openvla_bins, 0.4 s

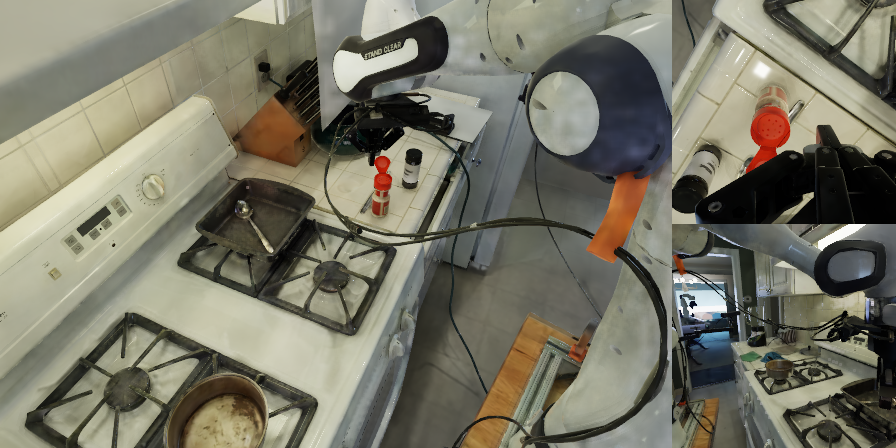R 78 -143 957, -3 69 72, -99 9 -14, 0. Camera 777, 0 -71 -71

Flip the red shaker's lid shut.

139 111 144 129 137 135 0
